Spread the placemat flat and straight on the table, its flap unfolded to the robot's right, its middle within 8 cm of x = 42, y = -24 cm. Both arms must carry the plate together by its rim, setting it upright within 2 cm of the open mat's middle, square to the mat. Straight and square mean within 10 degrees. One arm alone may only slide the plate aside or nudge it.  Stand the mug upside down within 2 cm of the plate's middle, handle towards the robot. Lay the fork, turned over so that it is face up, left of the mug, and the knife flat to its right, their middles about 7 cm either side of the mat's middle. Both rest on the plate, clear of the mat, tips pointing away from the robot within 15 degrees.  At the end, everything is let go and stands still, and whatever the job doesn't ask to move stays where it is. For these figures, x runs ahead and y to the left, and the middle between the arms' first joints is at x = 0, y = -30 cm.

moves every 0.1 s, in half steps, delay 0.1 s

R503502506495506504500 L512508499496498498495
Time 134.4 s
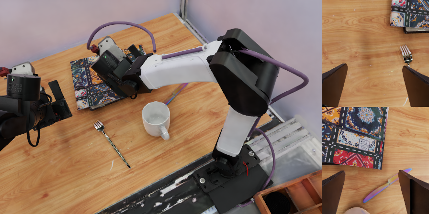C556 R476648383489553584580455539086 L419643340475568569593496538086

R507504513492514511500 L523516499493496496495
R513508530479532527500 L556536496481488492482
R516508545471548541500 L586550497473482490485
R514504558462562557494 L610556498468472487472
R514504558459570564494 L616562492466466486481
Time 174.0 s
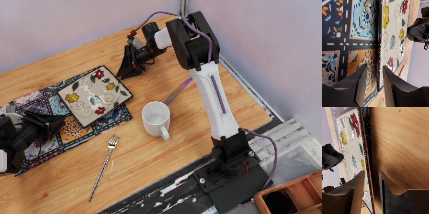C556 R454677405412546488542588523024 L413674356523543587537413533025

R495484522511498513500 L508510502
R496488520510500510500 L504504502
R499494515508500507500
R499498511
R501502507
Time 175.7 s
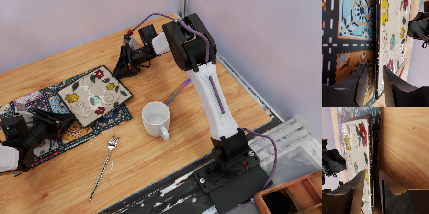C556 R448677405408539491535589527024 L419677360523542588537413532025

R488504489500506496500 L520500531
R497504496502506496493 L512500525
R499504497502506496493 L504500518
R498506495500504496477 L500502513498496499493
R500508496500504496482 L498504512500498500493
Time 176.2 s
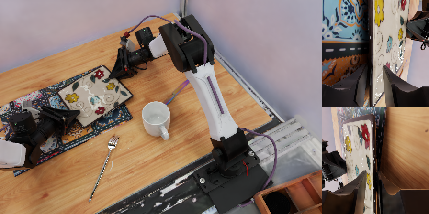C556 R445678403408539491535589528014 L422677363523542588537413532025

R498504495500504496490 L501504512500498500476
R498502495500502496492 L501500512500500500481
R498502495500502496492 L501498512502500501490
R499502493500502496492 L501498512502500501492
R498502495 L501498512500500500492
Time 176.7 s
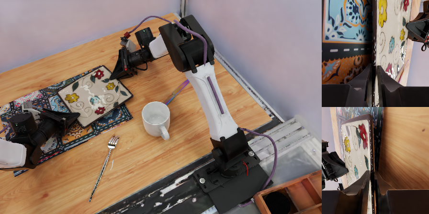C556 R446678404408539492536589527009 L422678363522542588536413533009

R498502495 L501498512500500500492
R499502493 L501498512
R499502493 L501498512
R499502493 L501498512
R498502492 L500498509
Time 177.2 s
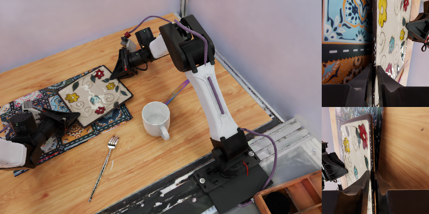C556 R446678404409540493537589528009 L422678363523542588536413533009

R498502492 L500498509
R499502490 L499498506
R498502487 L500498504
R498502487 L500498504
R498502487 L500498504
R499502490 L500498504
R499502490 L500498504
R499502490 L500498504
R499488490 L500484504
R497474489 L500470504
R493454487 L495452502
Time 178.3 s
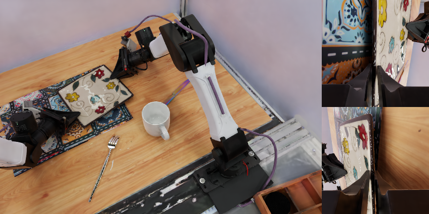C556 R446678404409541495538588528009 L422678364523542588536413533009

R488436484496498503492 L489434499
R471432470497500505491 L467430489502504501492
R452426463501504510491 L448428483506506501492
R433426457505506512491 L430432478512512504492
R417426455509506516491 L418434476517512507492
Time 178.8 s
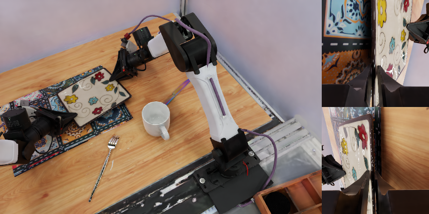C556 R445677400412548497546586521009 L420675360527548583534414539009

R410428456512504520491 L413438476520512509492
R410434456513504523491 L413442476522514510492
R412438457513504523491 L416446475522514510492
R412444457514504524491 L418450476523516508492
R417450460513504523491 L423456479523516508492
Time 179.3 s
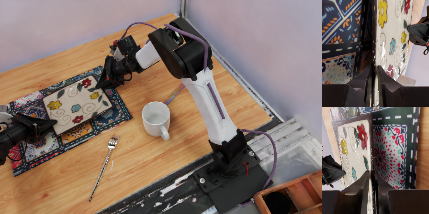C556 R433676390414551504550585516009 L404675353533549581536414537009

R422456464513504523491 L427462483521516507492
R437466477513502523491 L447474494520514509492
R450478487514500521491 L462484502519512506492
R465486497514496521491 L479494509518510505492
R472496501512494520491 L485502510515506506492
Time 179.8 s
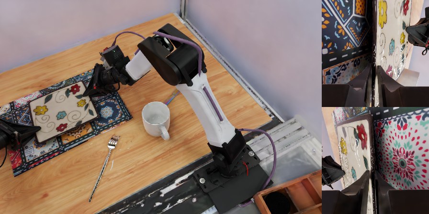C556 R424677383414549510550585515010 L393676348536546581538413532009

R476504503508492518491 L491506509513504505492
R477512501507492517491 L494512506511504506492
R480510498505492516491 L496508503507502504492
R481508497503492515491 L499506502505502503492
R485506494501490512491
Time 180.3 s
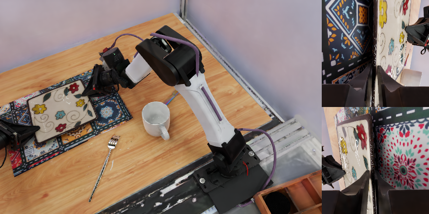C556 R423678384412546513548586518010 L391677350537542583540412527009

R485504494501490512491
R486504492499490511491 L502502496
R486504492499490511491
R486502492499492511491 L504500497
R489502492500492509491 L505500496
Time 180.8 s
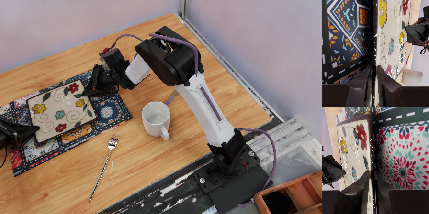C556 R422678385412545514547586519010 L391678350536542583541413526009

R489500492498492508491 L505500496
R490500490498492508491 L506500497
R491500491498492508491 L506500497
R497498494499492506515 L503496495499502497516
R502494496497492505515 L499494493499502497516
R502494496497492505514 L499494493499502497515
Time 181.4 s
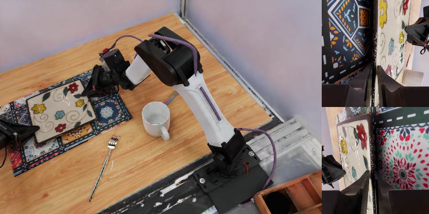C556 R422678384411543512545587520016 L391677350536541584541412525015

R506500510 L500498491
R521498528 L485498485
R534498534 L471496478
R551476544 L454468468
R570456556504504502500 L440440459
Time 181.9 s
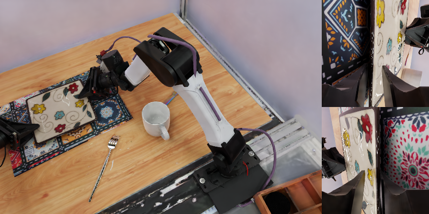C556 R421677380409542506542588519023 L390677350538541583540412525023

R594418562503516490500 L487418445495514522500
R610380566503526481500 L547398439494532540500
R631364564504540463506 L618418430492550561500
R648366562504552447506 L661458426484560571500
R675410551497564430507 L675504413476560578500
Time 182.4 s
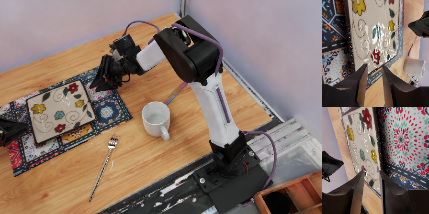C556 R437664384415552510553584510027 L393662343538549579559422520024

R693456543487570418500 L669538398469556579500
R702490534484574412500 L653544394469552583500
R708498528485576410500 L640534401471548587500
R712510515487578411500 L630526407475546589500
R713514502489576412500 L621518415478544591500
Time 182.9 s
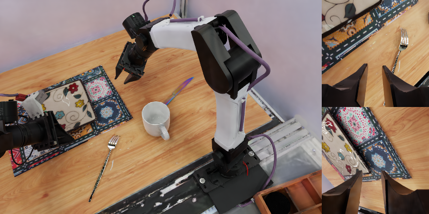C556 R465658383453585524583551480031 L431664328538575554591458494024

R709522497492576414500 L592524436485536583505
R706530493493574417500 L568544450490528574505
R671548499499562431500 L515568465489510553500
R641568504502548446500 L477570479492500536500
R598568512506532464500 L462538498498492520500
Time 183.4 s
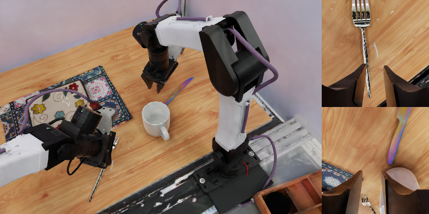C556 R494665377504598520585508447031 L455671316518591538594495468028

R566560525510522478500 L468518501503492511500
R540536540514516487500 L475512500502494508500
R531518544516514491500 L476510498502494505500
R530504546516514491500 L479508498500496504500
R532502542515512490500 L480508496500496504500
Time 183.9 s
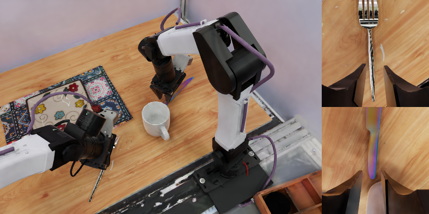C556 R500674374514598517582499442031 L453673317513591539595500469028

R533502536512512491500 L481506494
R533502536512512491500 L485502499
R529502530509510491500 L493498501
R521502520507506492500 L498494504
R510500510505502496500 L501494503
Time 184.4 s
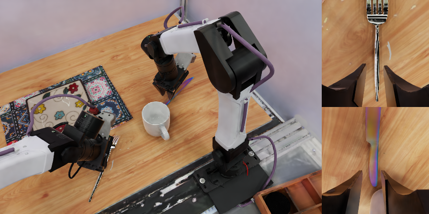C556 R503674378517596521579500438031 L450675316510592538596502471028

R504500505 L502494501
L502494501
L502494501
R497498496 L502494501
R500498496 L502496501
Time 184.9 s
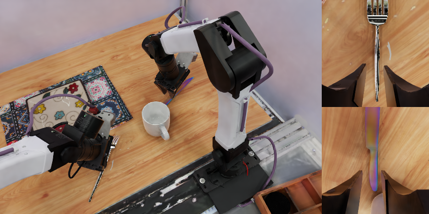C556 R504674379519596523578500438031 L450675316510591539596502471028

R500498496
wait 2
R498496499
hold
R498496499
R498496499
R498498499
hold
R498498499
hold
R499512497500502500500 L504508502
R501528494 L506516506498496499500
R500540496 L508530507
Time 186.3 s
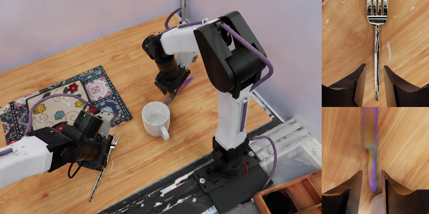C556 R505675379519596522578499438031 L450674316511591540596502471028

R499546502 L511542506
R495534509 L507548504
R493528510 L504550497
R496522507 L502538496
R498520504 L504526497
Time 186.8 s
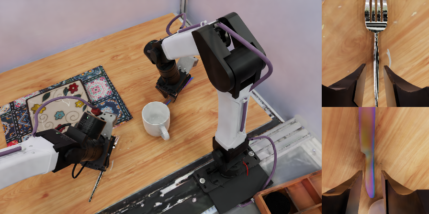C556 R505679378518595523578500437031 L451678317511591540596501471028

R500520500496504498492 L504520497
R500520500496504498492 L503520495
R500518500496504498494 L501520494
R499510502 L501520494495496502500
R499504502 L499518493496496503500
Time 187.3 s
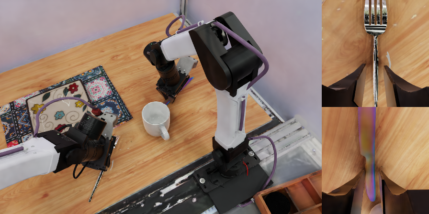C556 R505681378519596522577499437024 L451679318511591541596501471028

R499504502 L499512493
R499504502500502500476 L497506496499498502490
R499506502500502500476 L497506496499498502490
R500506500500502500486 L499506497499500502474
R500506500500502500486 L498508495497500501481
